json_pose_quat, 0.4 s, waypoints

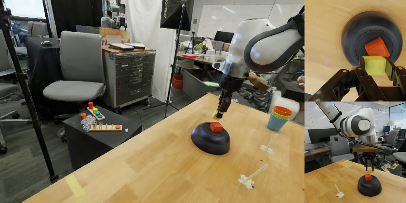R 613 -153 143, 2 -1 -100, -42 91 -2, 34. Camera 430 436 440, 63 -63 -45, -67 -74 9
{"arm": {"position": [0.613, -0.153, 0.143], "rotation": [0.009, -0.216, 0.976, -0.009], "gripper": 0.034}}

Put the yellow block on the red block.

{"arm": {"position": [0.609, -0.146, 0.151], "rotation": [0.002, -0.211, 0.977, 0.001], "gripper": 0.000}}
